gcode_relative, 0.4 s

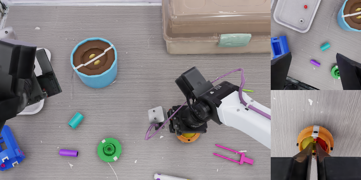R 257 -105 40, -2 36 -93, 99 13 3, 8. L 281 284 257, 63 28 -73, 40 -92 -1, 90. Camera 0 8 856, 42 4 -90, 2 -100 -4

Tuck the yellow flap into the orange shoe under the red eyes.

T1 G91 G1 X-6.8 Y-2.9 Z1.1 A-2.7 B9.3 C-0.8 S1.4
